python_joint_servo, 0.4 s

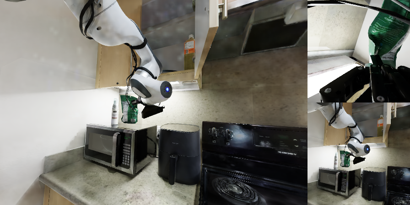R joints -5 5 1 -113 104 123 -139, 712 122 456, 63 77 -10, -75 58 -32, 4. Camera 74 -257 399, 92 37 8, 37 -93 3
arm.servo_j([-0.092, 0.089, 0.019, -1.979, 1.811, 2.150, -2.421])
arm.gripper.move(0.004)

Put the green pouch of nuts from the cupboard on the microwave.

arm.servo_j([-0.104, 0.167, 0.017, -1.931, 1.833, 2.105, -2.491])
arm.gripper.move(0.000)
